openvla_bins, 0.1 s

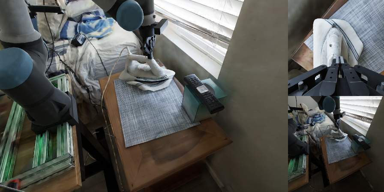R 30 -202 703, 13 66 74, -43 71 -56, 1. Camera 559, -13 -66 -74

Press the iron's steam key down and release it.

128 128 129 128 128 128 1
